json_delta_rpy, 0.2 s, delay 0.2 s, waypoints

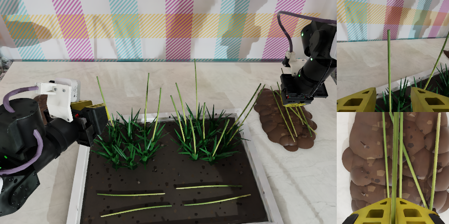R 486 -336 62, 25 2 -97, -1 -100 -3, 1. L 380 153 162, 88 -43 -20, -40 -90 19, 35. Camera -30 -1 585, 68 -1 -73, -1 -100 0

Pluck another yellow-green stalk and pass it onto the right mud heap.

{"right": {"position": {"x": -6.8, "y": -1.3, "z": -11.9}, "rotation": {"roll": -1.0, "pitch": 4.3, "yaw": -0.7}, "grip": 0.00}, "left": {"position": {"x": 9.4, "y": 1.4, "z": 4.8}, "rotation": {"roll": -0.3, "pitch": 0.0, "yaw": 0.7}, "grip": 0.39}}
